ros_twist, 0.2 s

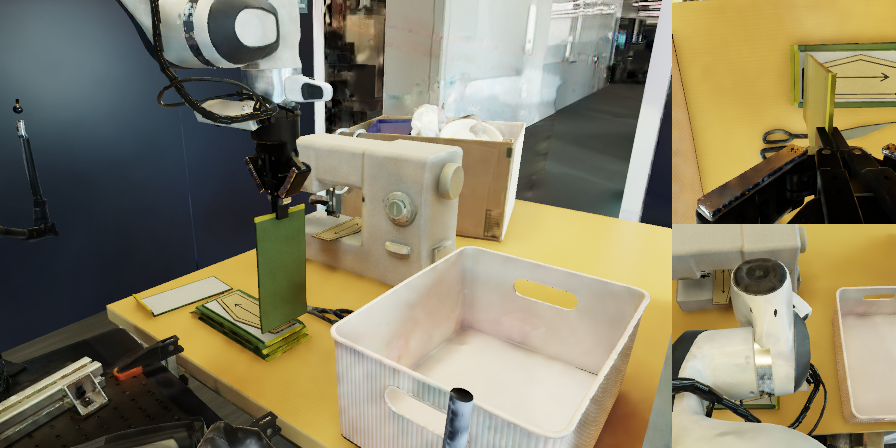R 516 66 244, 1 -2 -100, -7 100 -2, 4. Camera 73 -566 493, 63 70 -33, 75 -66 0

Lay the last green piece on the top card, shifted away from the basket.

twist: {linear: {x: 0.000, y: 0.003, z: 0.000}, angular: {x: -0.01, y: 0.00, z: 0.02}}
gripper: {position: 0.000}
